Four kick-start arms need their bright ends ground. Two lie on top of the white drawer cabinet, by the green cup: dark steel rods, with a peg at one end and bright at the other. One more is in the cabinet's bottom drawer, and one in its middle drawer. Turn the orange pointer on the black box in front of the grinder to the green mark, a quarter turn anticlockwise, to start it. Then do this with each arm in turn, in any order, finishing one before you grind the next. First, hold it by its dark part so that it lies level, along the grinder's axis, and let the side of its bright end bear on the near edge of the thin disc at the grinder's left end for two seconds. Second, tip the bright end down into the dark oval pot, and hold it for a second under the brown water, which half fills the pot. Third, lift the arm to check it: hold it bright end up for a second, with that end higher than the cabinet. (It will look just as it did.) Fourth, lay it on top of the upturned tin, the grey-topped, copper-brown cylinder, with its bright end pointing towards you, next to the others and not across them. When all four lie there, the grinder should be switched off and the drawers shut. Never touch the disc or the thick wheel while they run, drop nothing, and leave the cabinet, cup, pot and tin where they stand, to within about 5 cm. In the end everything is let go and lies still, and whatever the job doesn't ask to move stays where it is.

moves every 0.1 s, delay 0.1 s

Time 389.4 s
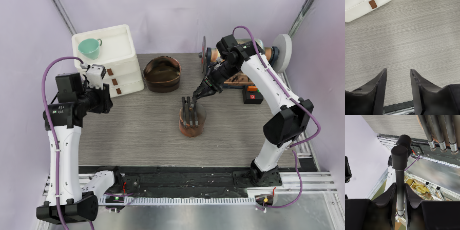C561 R517663361437577496572556459011 L432659354519566573597499476032

R515524511520480479490
R516523512519480479490
R517522512519479478490
R518525512517482476490
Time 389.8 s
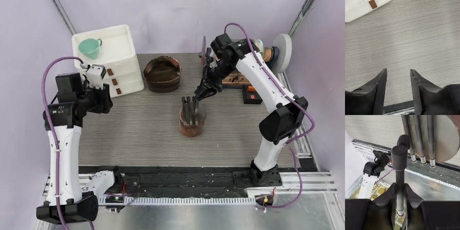C561 R519667363448586499584551482011 L432659354519566573597499476032

R519527512514485474490
R518525511511489476490
R515524511508492478490
R513521509506495481490
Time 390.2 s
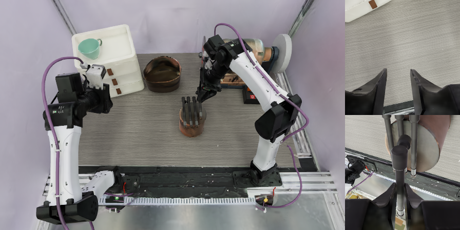C561 R521673365462593502592538497011 L432659354519566573597499476032

R511518508505496483490
R509516506504497485490
R508516506504497485490
R508516506503497485490
